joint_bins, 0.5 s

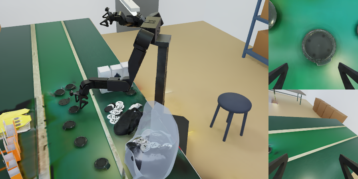R joints -63 46 59 -129 -19 -48 81, 581 -202 530, 96 0 -29, 9 -95 30, 99. L joints 20 -16 0 66 16 38 -62, 580 421 61, 29 31 -90, 69 -72 -2, 99. Torso joints 20. Base. Camera -200 1735 1205, 20 -80 -56, -97 -25 0

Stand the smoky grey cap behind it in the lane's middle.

128 128 128 128 128 128 128 252 135 129 128 115 130 124 135 254 128 128 128 128
